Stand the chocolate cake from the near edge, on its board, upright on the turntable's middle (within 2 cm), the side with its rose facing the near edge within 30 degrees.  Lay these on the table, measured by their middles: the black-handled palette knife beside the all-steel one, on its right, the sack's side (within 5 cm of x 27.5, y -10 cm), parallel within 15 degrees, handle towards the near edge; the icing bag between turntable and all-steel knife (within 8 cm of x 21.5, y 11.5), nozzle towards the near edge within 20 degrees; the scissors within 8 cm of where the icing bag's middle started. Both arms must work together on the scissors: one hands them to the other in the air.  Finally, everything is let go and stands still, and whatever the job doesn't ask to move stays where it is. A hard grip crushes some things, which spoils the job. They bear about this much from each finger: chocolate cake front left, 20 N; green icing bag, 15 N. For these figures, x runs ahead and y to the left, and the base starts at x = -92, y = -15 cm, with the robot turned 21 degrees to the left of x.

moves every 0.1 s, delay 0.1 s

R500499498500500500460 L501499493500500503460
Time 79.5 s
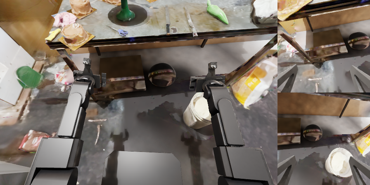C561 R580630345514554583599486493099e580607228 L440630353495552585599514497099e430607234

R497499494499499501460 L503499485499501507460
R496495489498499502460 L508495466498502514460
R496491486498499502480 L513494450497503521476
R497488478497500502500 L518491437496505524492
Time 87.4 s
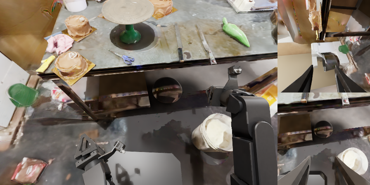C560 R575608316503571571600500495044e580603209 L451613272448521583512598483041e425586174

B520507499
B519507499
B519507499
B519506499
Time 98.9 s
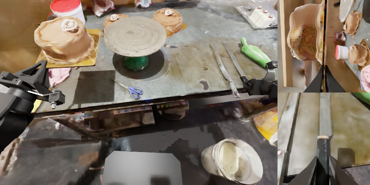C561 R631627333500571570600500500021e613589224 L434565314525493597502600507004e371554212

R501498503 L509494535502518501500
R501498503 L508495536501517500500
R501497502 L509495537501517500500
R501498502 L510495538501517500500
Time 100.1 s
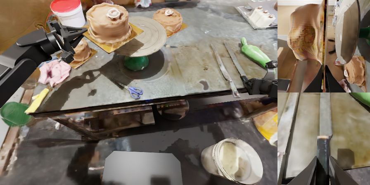C561 R631627334500571571600500500021e613589224 L455567353586499551500600502004e382564257

R500498501 L526500538500513499500
R500498501 L526500538500513498500
R500498501 L527500538500512498500
R500498501 L527501539499512499500
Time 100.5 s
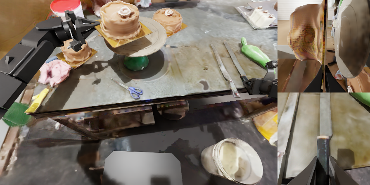C561 R631627334500571571600500500021e613589224 L464569364594500533499600502004e394564275

R500498501 L528501538499513499500
L528499539499512499500
L524500532499508499500
L520500525498505498500
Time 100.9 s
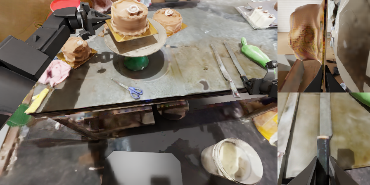C561 R631627334500571571600500500021e613589224 L473570376599502515498600502004e409559292

L512500512498503498500
L509499507
L509495502
L510494501
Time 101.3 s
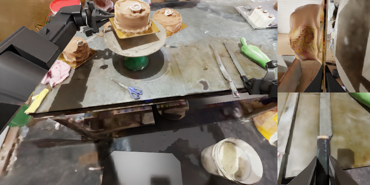C561 R631626334500571571600500500021e613589225 L475572380599502512498600499004e416556298

L510494501
L510494501
L510494501
L508495501
L504496501
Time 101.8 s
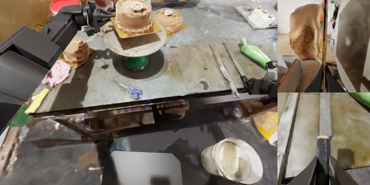C561 R631626334500571571600500500021e613589225 L477571380599501511499600500004e416556298

hold
hold
hold
R500500500500500500521 L500503500500500502500
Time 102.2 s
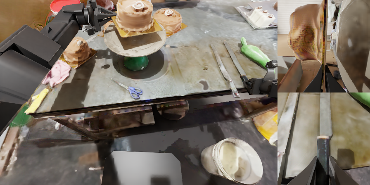C561 R631626334500571571600500500021e613589225 L477570380599501510499600500004e417555299

R500500500500500500521 L500506499500500504500
R500500500500500500516 L500511499499500508500
L499514497499501510500
L497511497499501511511
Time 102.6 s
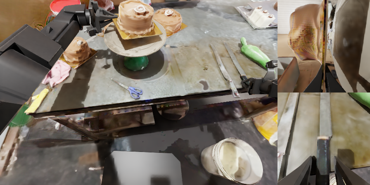C561 R631626334500571571600500500040e613589225 L479573380599507510493600498004e417555299

L496508498499500511511
L492507498500500514506
L490512497499500516500
L488513497498500517500e487481500
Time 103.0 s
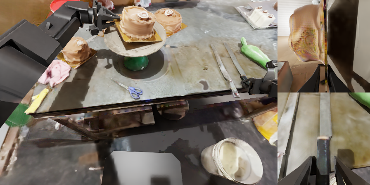C561 R631626334500571571600500500040e613589225 L480576380597521509479598498014e416552300

L488513497498500518500e487480501
L485512496498500519500
L485511496498499517500
L482510496498500514500
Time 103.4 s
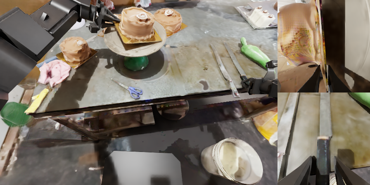C561 R631626334500571571600500500040e613589225 L479579380590543509458591495014e414545301

L480508496499500510500
L477508497499499506500
L473509496499499504500
L469508497499498504500
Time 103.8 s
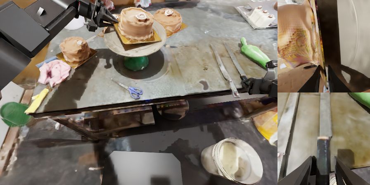C561 R631626334500571571600500500040e613589225 L476579379586550508450586496014e412542301

L466507497499497503500
L467505497500497503500
L470505497500498503500
L478505497499498502500e490493495
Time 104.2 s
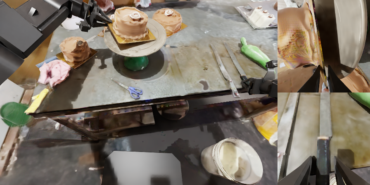C561 R631626334500571571600500500040e613589225 L470579379585551508449586496014e409541300

L485506499499498502500e493494497
L485508499499499504500
L487509498499498503500
L488509499499498503500
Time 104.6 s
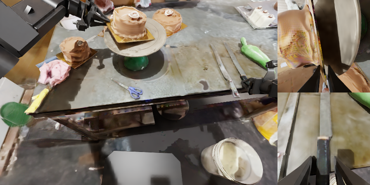C561 R631626334500571571600500500040e613589225 L469578379586551508449586496014e408540299

L487509498499499503500
L489508498
L493505499
L496504499
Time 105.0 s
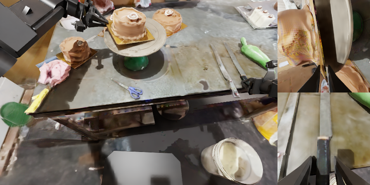C561 R631626334500571571600500500040e613589225 L466579379585553508447585496014e407539299

L499504499
L500504499
L500502499
hold
L503501499
L505501499
L510501498
L515501497
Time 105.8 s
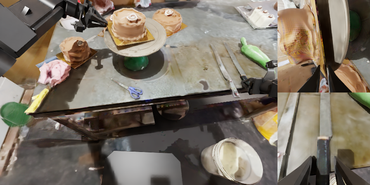C561 R631626334500571571600500500040e613589225 L466580379584553509447584494014e407539299

L520500495
L522499495
L520498496500502500500
L517498496500502502500
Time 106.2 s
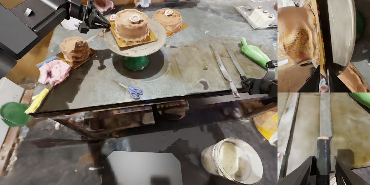C561 R631626334500571571600500500040e613589225 L469581378583554510446584493014e407540299

L514499496499502507500
L513498497499503512500
L512491500500503513500
L513490500500503512500
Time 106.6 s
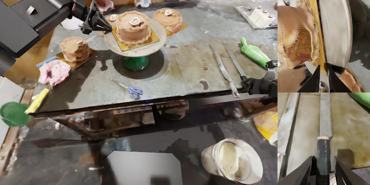C561 R631626334500571571600500500040e613589225 L469583377575565509436576491014e407538300

L511497498500503507500
L511500497500503503500
L505501497
L500499496
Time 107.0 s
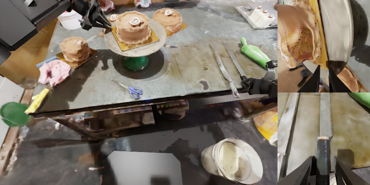C561 R631626334500571571600500500040e613589225 L469581377569572509429570491014e408534301

L492495497501502499500
L485493496501502497500
L482494498
L486495499500498498500e491493495
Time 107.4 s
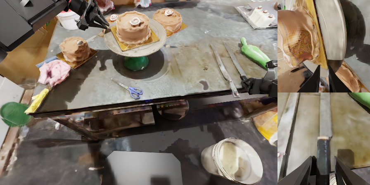C561 R631626334500571571600500500040e613589225 L466580376570571508429570494014e406533300

L496496499e497494499
L497499500
hold
hold
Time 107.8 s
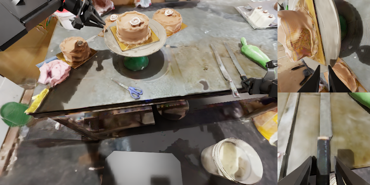C561 R631626334500571571600500500040e613589224 L463579376572569508431572493014e404532298

hold
R501495497 L494497499500501497500
R501490494 L488494498501501494500
R501476489 L472491497501499491500
R504468481 L458488496501498488500
R514467483497499498540 L453494492498495490500
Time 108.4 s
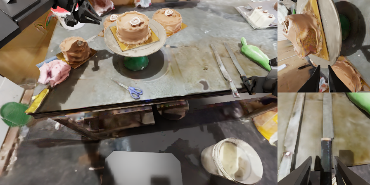C561 R629622333499571571600501501040e613589223 L461574375577564507436577498014e402532297

R520468491494498497540 L456499490495494493500
R533473502490497497530 L473504479489493496540
R539476511487496498510 L485510472483489499540
R548481517485498497500 L498517456477489503540e475491474
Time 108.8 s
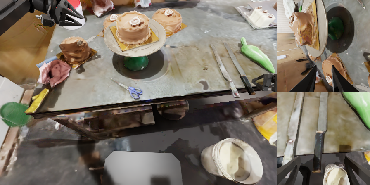C561 R636611328496579561600500506082e620581223 L442573371582557509445581481038e392532289

R546490514483499498500 L506520448473488504538e478490476
R533499507486500500500 L512528445471490506526
R524500505491501501500 L518527449472489504510
R513503500495501501500 L526538455472488504500
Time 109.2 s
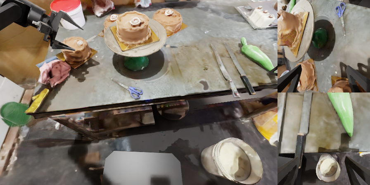C561 R650605333497589545599499510083e629568236 L441582353575566503450561439084e384530281

R507504499 L530547458472488504500
R504501498e506492498 L535549465474489503500
R503501499e506491498 L544549470476491501500
R506502496 L543546475478491500500
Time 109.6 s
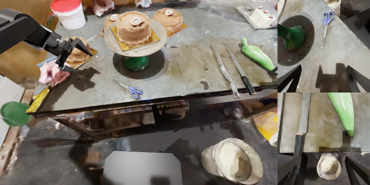C561 R652605333495590543600501510083e630566238 L448600336569572492462526411085e385539280

R503501498 L534543479480490501500
R502501499 L522529487486492500500
R502501499 L517520493492495499500e509508507
R502501499 L511509497496498498500e504497507
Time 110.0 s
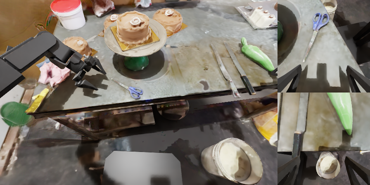C561 R652606332496591542600500510083e630565238 L459615328569571483473503404085e392553281

L500506498
L503500501
L504499501
L504499501
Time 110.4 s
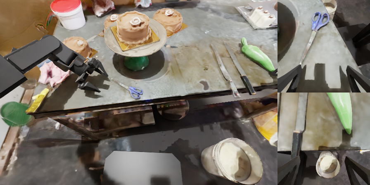C561 R653606332496591542600500509083e631564238 L460617327567571482473501404085e392552282

L504499501
L503499501
L503499500
L502500500
L502500500
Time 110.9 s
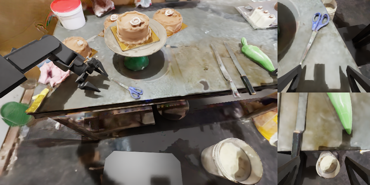C561 R653606332496591542600500509083e631564238 L460617327568571482473501404085e392552282

hold
hold
L502500500
L502500500
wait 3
B501496504
B502491507
B503486511
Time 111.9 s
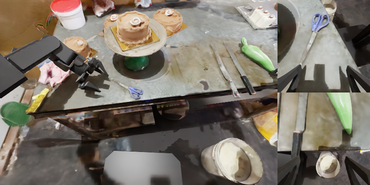C561 R653606332496591542600500509083e631564238 L460617327568571481473501404085e393553282

B503482512
B503480513
B503480513
B503480513
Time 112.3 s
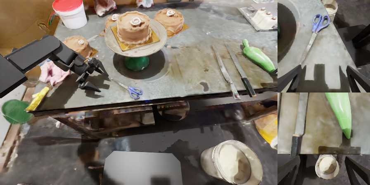C560 R654605336495591542599500511083e633563242 L462616329569571482474501403085e395552283

B503480513
B503480513
B503480514
B503480513
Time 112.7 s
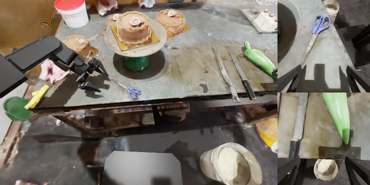C560 R652602338496591542599500510083e631560244 L460613332568571482474501404085e392549286

B503480514
B503480514
B503480513
B503480513
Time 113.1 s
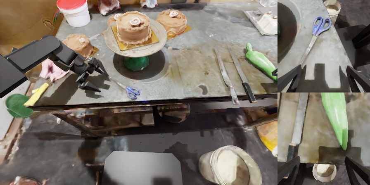C560 R653611337496591542599500510083e632569243 L461622331568571482474501403085e393557285

B503480513
B503480513
B503480513
B503480513
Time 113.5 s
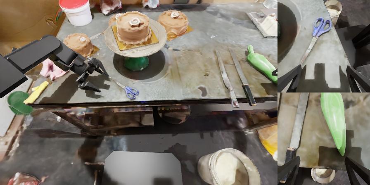C561 R653606334496591542600500510083e631565240 L460617328568571482474501404085e393553283

B503480514
B503480513
B503480513
B503480513
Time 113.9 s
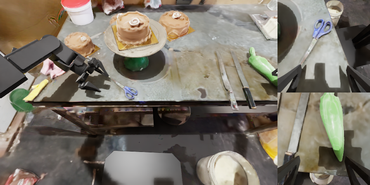C560 R655606335495591542599500511083e634565240 L462617328569571482474501403085e395553282

B503480513
B503480514
B503480514
B503480513
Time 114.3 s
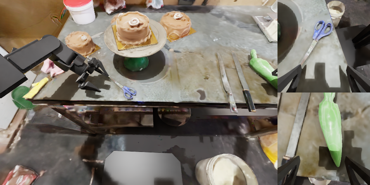C560 R652608338496591542600500510083e630567244 L459619333568571482473501404085e392555288

B503480513
B503480513
B503480513
B502480513
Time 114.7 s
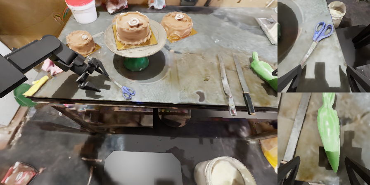C560 R651605338495591542599500511083e630564243 L459616330569571482474501403085e392552284

B502480514
B502480513
B503480513
B503480513
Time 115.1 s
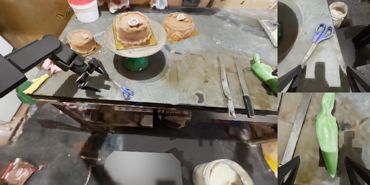C560 R656606336495591542599500511083e636565241 L464617328569571483475501403085e397553281

B503479513
B502484510
B502489506
B501494503
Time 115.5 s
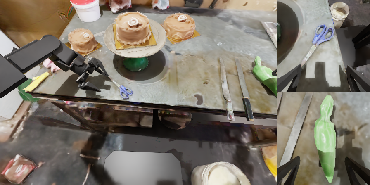C560 R653606336495591542599500511083e632565241 L460617328569571482474501403085e393553282

hold
hold
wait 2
R500503501 L507502498500500502500
R500507502500499500500 L513503497500500504500
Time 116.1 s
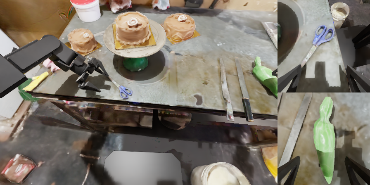C560 R652606336495591542599500511083e632565242 L460617328568571482475500403085e393553283

R502516505499498500500 L528507492500501507500
R505522508499498499500 L541508488500502509500e513503513
R502524510 L548513482500504510500e518503517
R499527509499499501500 L545514479499505511500
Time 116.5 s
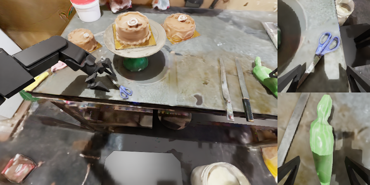C560 R654611338496590543599498513083e631564244 L471619327561578485478498402085e397555285

R497525508 L536510487500504506500
R498520508 L527514489500504503500
R498517508 L513517492
R497516508 L506516493
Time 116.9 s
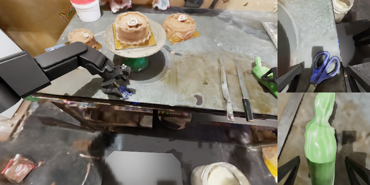C560 R654620340495590542599499514083e630563249 L484622324554582483475497403085e404557290

R496512506 L501515493
R497508504 L501512494
R498504504 L499508497
R497501504 L499507496
